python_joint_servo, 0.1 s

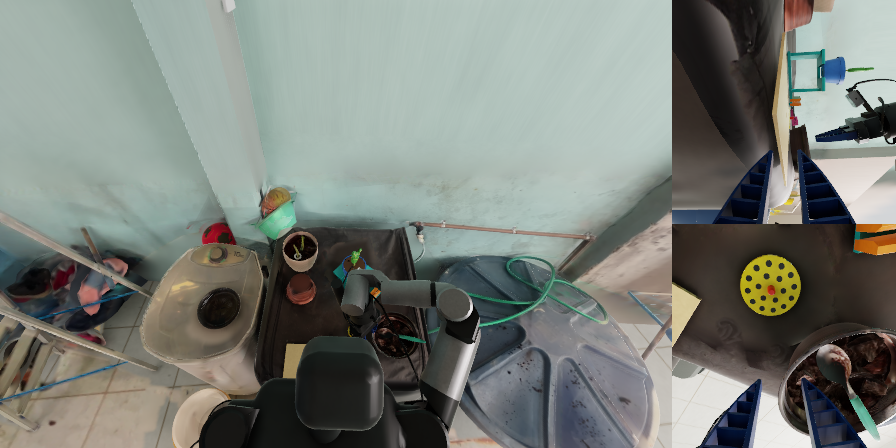R joints -114 -56 91 -112 -112 87 -54, 286 -144 86, -8 -22 -97, 66 -74 11, 35. L joints 70 21 -16 -115 -24 -58 -12, 102 131 3, 90 -44 -1, -1 -3 100, 21. Camera -51 -15 1063, 67 0 -75, 2 -100 1
right.servo_j([-1.990, -0.976, 1.595, -1.956, -1.948, 1.525, -0.936])
right.gripper.move(0.035)
left.servo_j([1.229, 0.364, -0.284, -2.002, -0.414, -1.005, -0.214])
left.gripper.move(0.021)

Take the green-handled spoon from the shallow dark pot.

right.servo_j([-1.991, -0.999, 1.606, -1.958, -1.943, 1.549, -1.012])
right.gripper.move(0.034)
left.gripper.move(0.020)
